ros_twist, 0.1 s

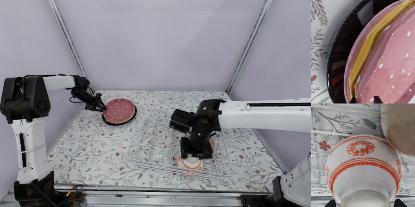R 143 -130 96, -1 -1 -100, -1 -100 1, 63. L 452 350 74, 11 -52 -84, 17 -83 54, 18. Camera -93 8 579, 77 2 -64, 2 -100 -1

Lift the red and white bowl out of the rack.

right_twist: {linear: {x: 0.000, y: 0.000, z: 0.000}, angular: {x: 0.00, y: 0.00, z: 0.00}}
right_gripper: {position: 0.062}
left_twist: {linear: {x: 0.000, y: 0.000, z: 0.000}, angular: {x: 0.00, y: 0.00, z: 0.00}}
left_gripper: {position: 0.018}
